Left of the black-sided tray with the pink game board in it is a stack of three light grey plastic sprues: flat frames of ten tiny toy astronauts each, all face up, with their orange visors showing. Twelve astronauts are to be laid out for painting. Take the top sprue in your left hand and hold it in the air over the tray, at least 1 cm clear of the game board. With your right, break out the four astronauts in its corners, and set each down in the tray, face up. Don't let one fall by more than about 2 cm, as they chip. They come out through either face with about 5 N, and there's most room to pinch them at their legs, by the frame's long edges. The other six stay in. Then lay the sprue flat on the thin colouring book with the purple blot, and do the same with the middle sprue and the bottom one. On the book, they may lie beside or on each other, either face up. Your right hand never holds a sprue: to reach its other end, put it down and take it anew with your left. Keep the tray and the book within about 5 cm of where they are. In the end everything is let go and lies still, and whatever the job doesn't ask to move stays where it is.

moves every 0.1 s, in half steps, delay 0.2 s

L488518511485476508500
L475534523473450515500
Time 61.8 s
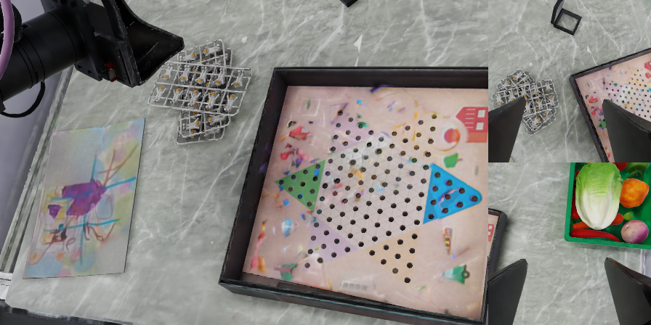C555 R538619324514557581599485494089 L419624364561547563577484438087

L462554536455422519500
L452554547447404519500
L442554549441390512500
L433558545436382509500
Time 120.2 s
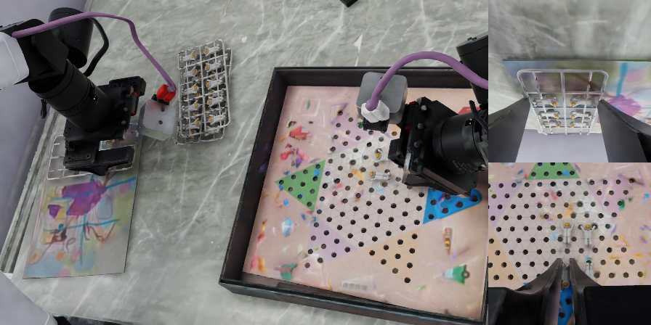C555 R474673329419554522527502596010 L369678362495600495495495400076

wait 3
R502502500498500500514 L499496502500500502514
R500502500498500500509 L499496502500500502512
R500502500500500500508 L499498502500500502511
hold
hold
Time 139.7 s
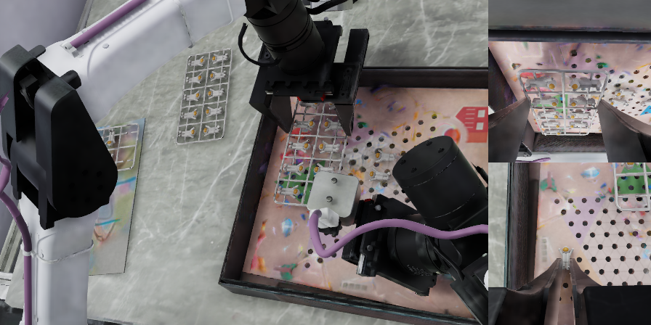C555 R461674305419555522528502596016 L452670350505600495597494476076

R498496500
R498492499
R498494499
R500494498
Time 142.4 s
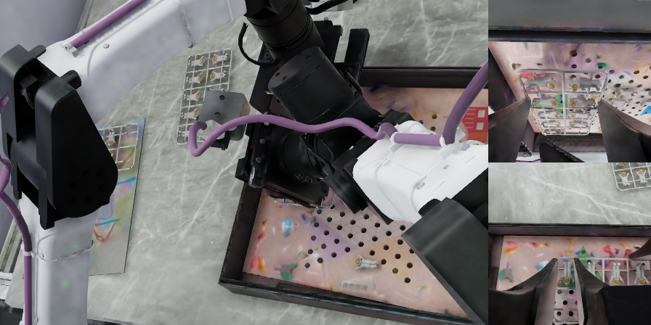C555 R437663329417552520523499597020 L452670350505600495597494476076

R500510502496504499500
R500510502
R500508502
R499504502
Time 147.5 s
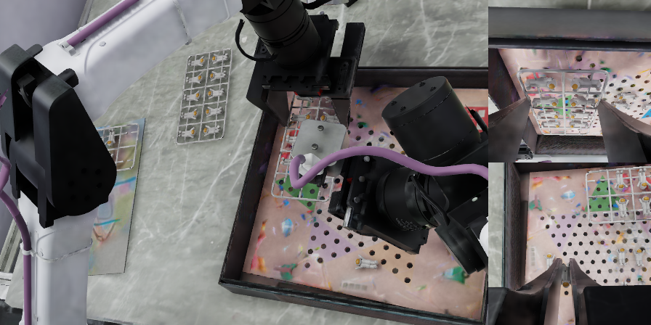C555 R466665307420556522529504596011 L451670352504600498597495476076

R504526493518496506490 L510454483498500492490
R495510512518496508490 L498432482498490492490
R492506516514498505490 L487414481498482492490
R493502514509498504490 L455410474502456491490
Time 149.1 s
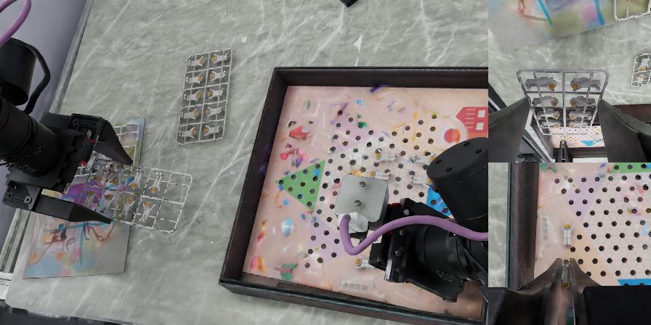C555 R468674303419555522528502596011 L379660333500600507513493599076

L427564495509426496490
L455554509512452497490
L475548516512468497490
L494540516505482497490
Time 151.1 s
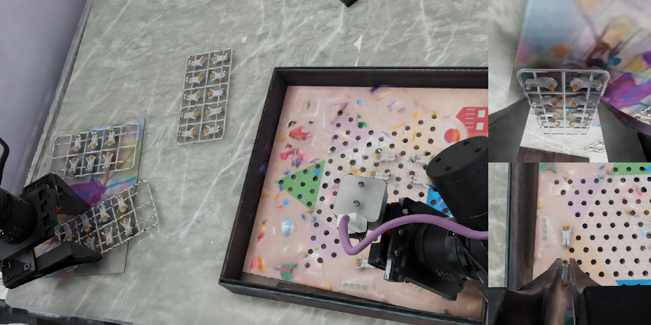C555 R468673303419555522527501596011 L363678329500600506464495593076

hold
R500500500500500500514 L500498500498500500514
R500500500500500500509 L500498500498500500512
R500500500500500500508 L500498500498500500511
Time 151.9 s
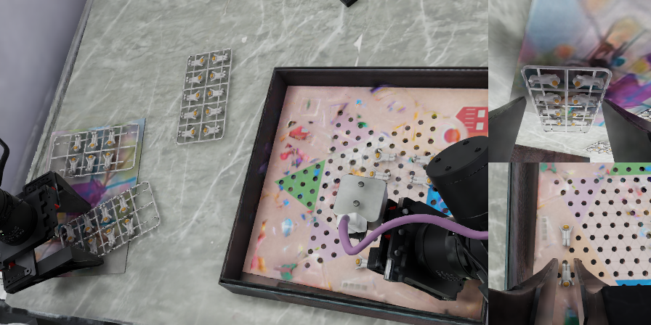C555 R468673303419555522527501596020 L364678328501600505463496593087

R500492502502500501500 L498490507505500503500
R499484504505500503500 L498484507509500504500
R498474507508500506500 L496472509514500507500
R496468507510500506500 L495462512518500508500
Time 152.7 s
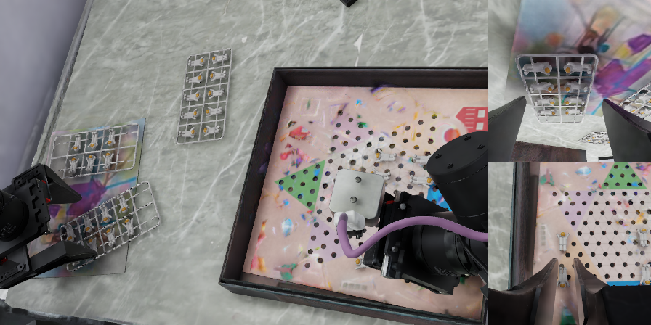C555 R467667305418551526527496596020 L363672331498599512463488592087

R502486493 L517482504499596502500
R504496493493500498500 L526490504496628501500
R502504493493500498500 L533498502492656502500
R503506495 L537500499493670504500
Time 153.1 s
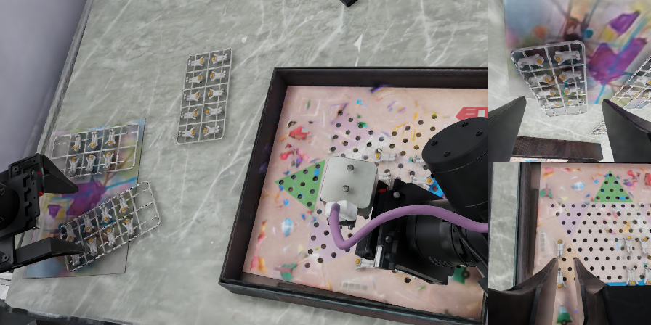C555 R467662305418550526527495596020 L364669332501599510502490599087

R501504496 L535498500495680503500
R501504498 L531498501497682505500
L525500502498682507500
L521502501499682506500
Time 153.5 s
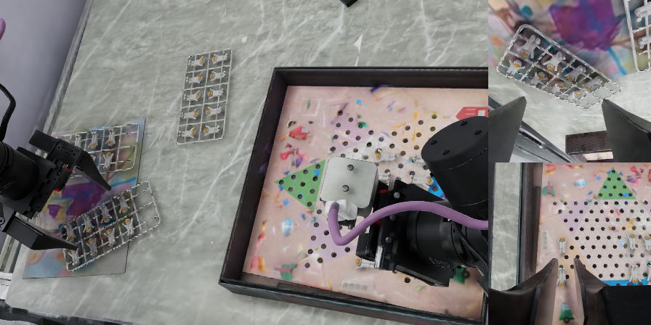C555 R467662304418551525527496596020 L370669333506600505567493574087

L519504503502684508500
L516506508504684509500
L515508513506682509500
L516512517508678508500
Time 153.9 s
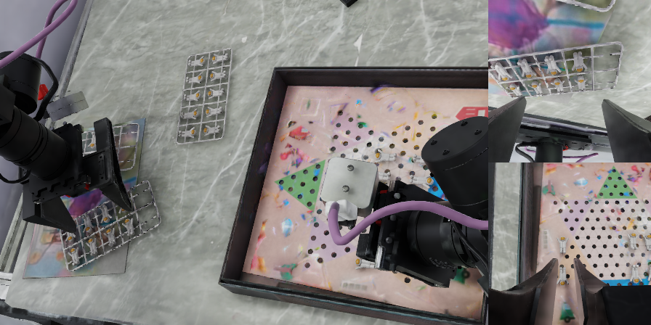C555 R467662304418551525527496596020 L375669332505600499600495499087

L514516515510664506500
L514520513509652504500
L510516516511620502500
L509516518512594499500
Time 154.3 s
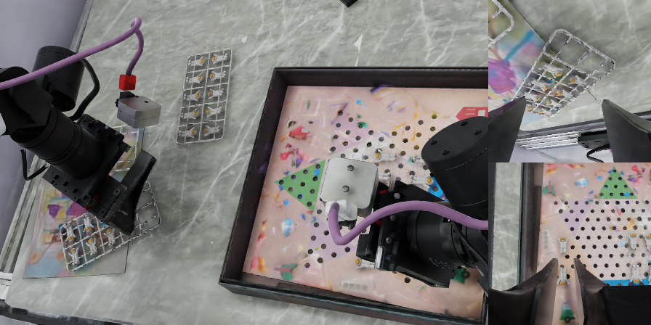C555 R467662304418551525527497596020 L378672333501600496565496424087

L508514517510560500500
L507514511508538498500
L506508509506522499500
L505506505506516499500
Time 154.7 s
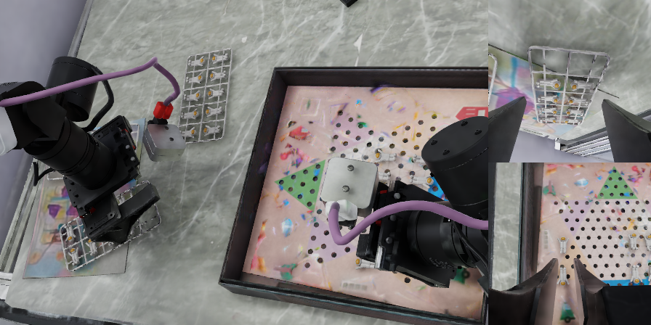C555 R467662304418551525527497596020 L378674334500600497542497409087

L506506501504512499500
L506506501503510497500
L506506499503508497500
L506506499503508497500
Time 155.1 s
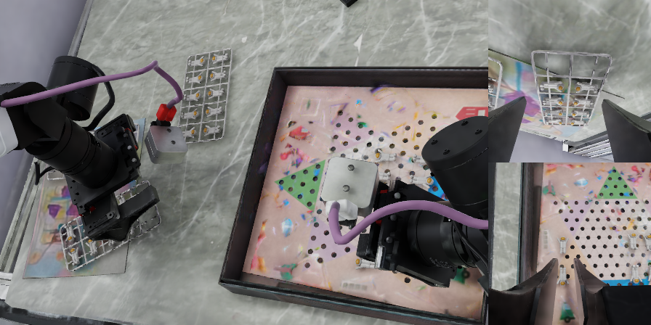C555 R467662304418551525527497596020 L378674335500600498539498408087

L504506499504508499500
L504502501504506499500
L503498503
L501496504
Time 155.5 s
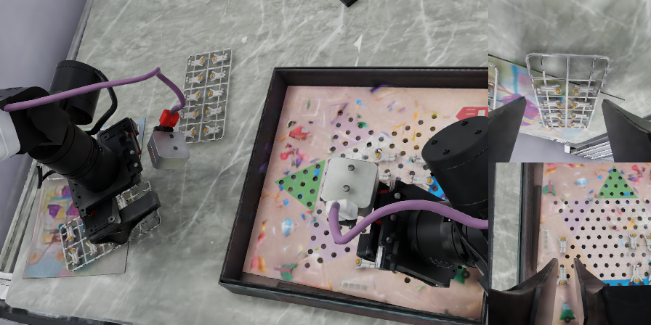C555 R467663304418551525527497596020 L378675334500600498536498407087

hold
hold
hold
hold
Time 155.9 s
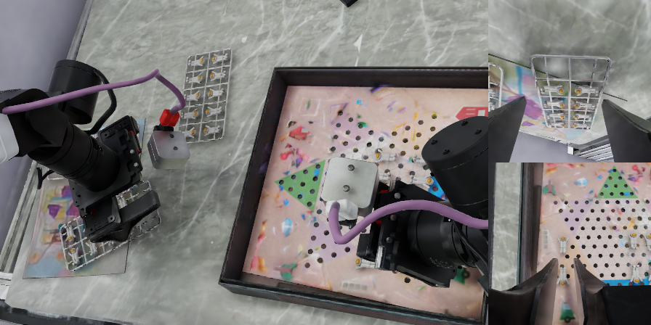C555 R467663304418551525527497596020 L378674335501600500535500406087

L501506496497500505500
L503512495498500509500
L502518493494500510500
L498524492492498508500
L494526493489494507500
L494524493491494504500
L495518495493494504500
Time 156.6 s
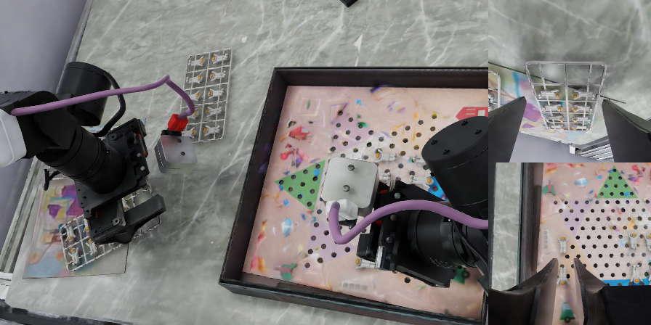C555 R467663304418551525527497596020 L379676334498600498533499405087

L497512495495494503500
L497510495495494503500
L497510495495494503500
L495510495495496503500
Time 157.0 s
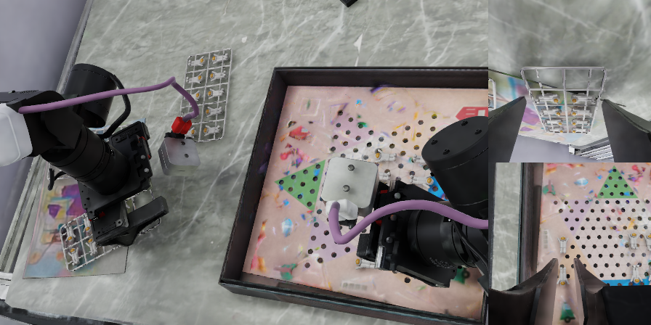C555 R467663304418551525527497596020 L379677334498600497533498406087

L495510495495496503500
L497508497
L498504499
hold
hold
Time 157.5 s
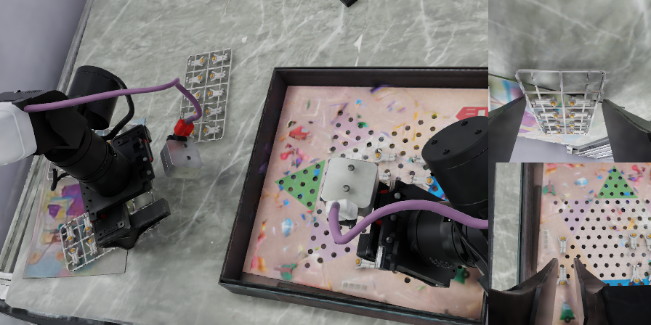C555 R467663304418551525527497596020 L379679333497600495534496406087

hold
L500498502502500500460
L500498502502500500460
L500498502502500500460
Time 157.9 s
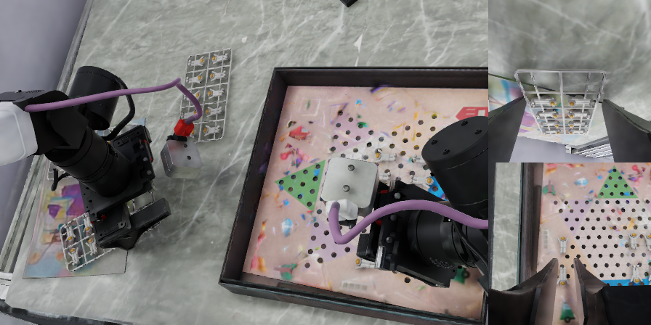C555 R467663304418551525527497596020 L379679333496600495535496406076

L500498502502500500460
L500498502502500500460
L501490504506500499490
L502480508510500498490
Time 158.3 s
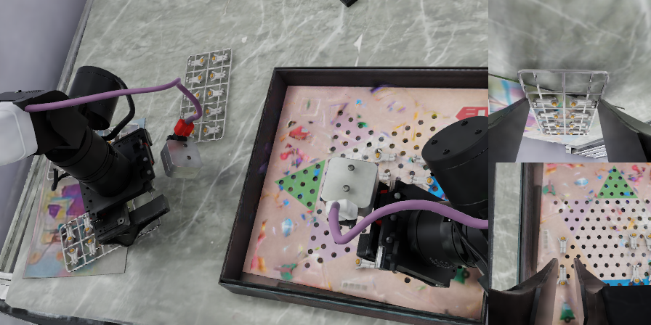C555 R467663304418551525527497596020 L379678334496600495535497406076

L515452509510496498490
L528428512509490496490
L564404517505476497490
L594388522501464496490
L635404520497446495490
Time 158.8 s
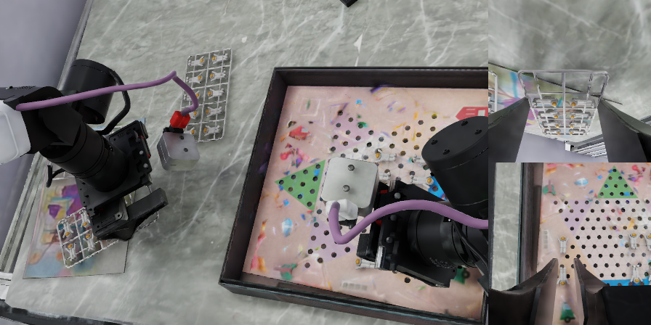C555 R467663304418551525527497596020 L382672336498600499538500407076

L656432513486432495490
L666472505481420497490
L670492506481412497490
R492496516 L673504507484408496490
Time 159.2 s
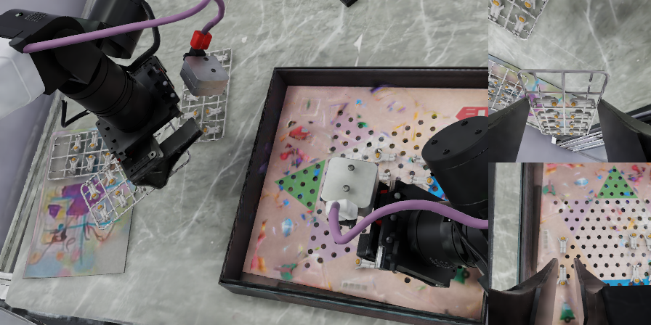C555 R467663304418551525527497596020 L407659344501600502557501418076

R484494535500498500500 L676508512486408495490
R472490562498496500500 L664520513488414495490
R465488576 L649530511489420497490
R459490576496494501500 L612532501489434498490
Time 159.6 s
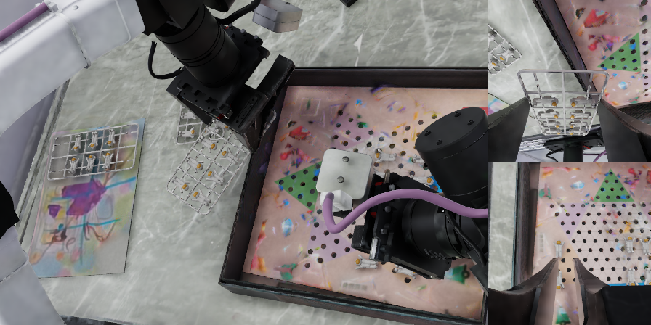C555 R464661311418551525527497596020 L438662350504600499586496449076

R457496566496494499500 L586530499491446498490
R455506544496492499500 L550524494492464500490
R451514526495492497500 L529518493492476502490
R454518507495494497500 L512514491492486502490
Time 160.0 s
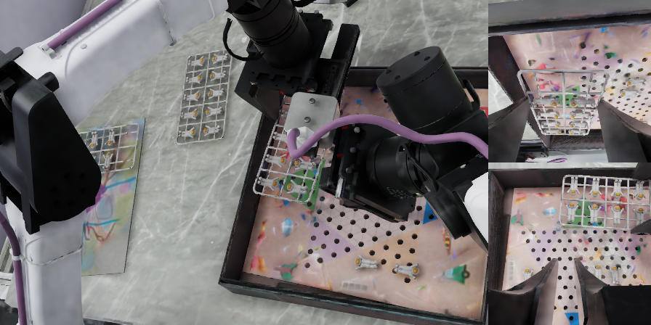C555 R458660324417550524527497596020 L451668351505600498595494470076

R452516497496494499500 L506512492492492502490
R468516494 L504508491494496501490
R481516497497500497500 L504506491
R490510500 L504504493
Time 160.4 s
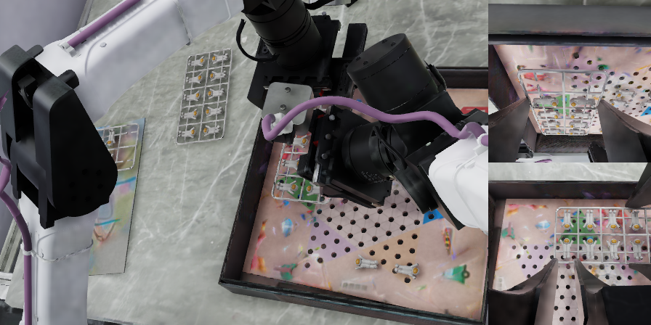C555 R452663325416551520523500597020 L452670351505600497597495476076

R490506500 L504502493
R492504500 L504502493
R491504498 L504504493
R491502498 L504502493
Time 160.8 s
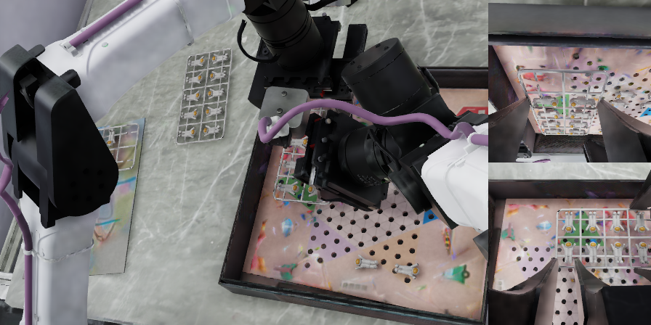C555 R452664325417552520523501597020 L452670351504600497597495476076

R491502498 L502502493
R492500500 L503498495
R491500498 L501496498
R492500500 L502496500
R496500501
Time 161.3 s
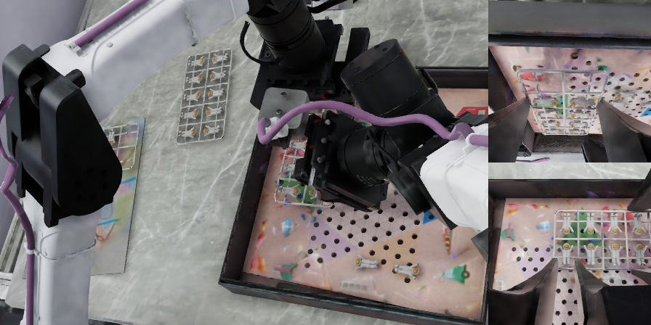C555 R452664325417552520523500597020 L452670350504600495597495476076

hold
hold
hold
hold
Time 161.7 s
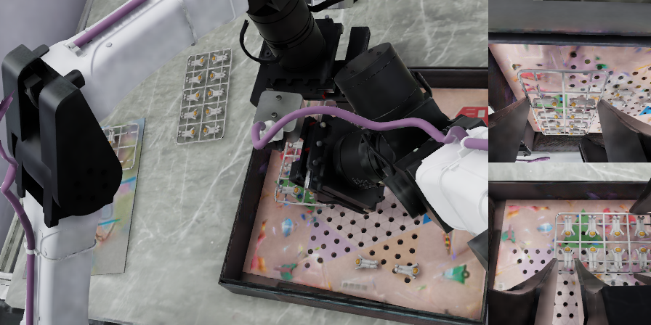C555 R451664325417552520524500597020 L452670350504600495597495476076

hold
R500504502498500500500
R500510502496500499500
R502514501
R502518500
R503516497496500499500
R503514497
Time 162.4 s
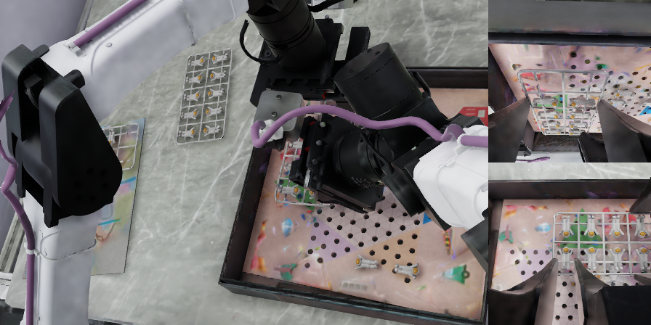C555 R451666326418553520524501597020 L452670350504600495597495476076

R503510497
R503506497
R505506497
R505506497
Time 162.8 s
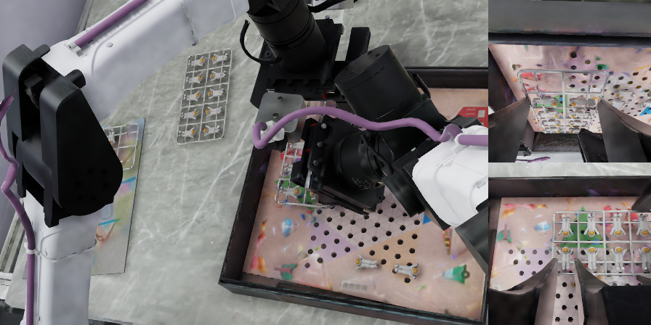C555 R451667326418553520524501597020 L452670350504600495597495476076

R505506497
R503506495
R503506495
R502506493
R503506495
R501504494
R501504494
R501504494
R501504494
R501504494498498499481
R501504494498500499481
R503504495498500499489
R503504495498500499490
R503502497498500499490
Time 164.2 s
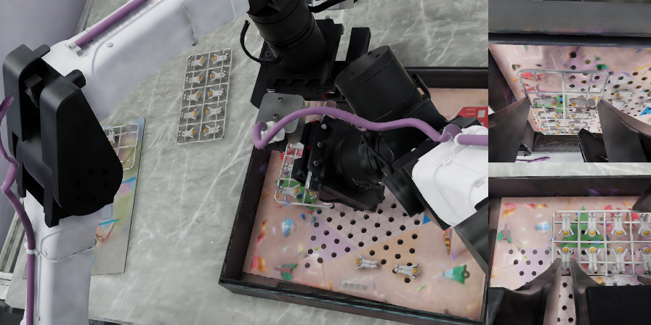C555 R451667325418553519524502597011 L452670350504600495597495476076

R501492498500500500490
R501484498502500501490
R501472498500500500490
R501460498498500499490
R501450496
R500440498
R507440496 L497500505
R513440493 L496500507
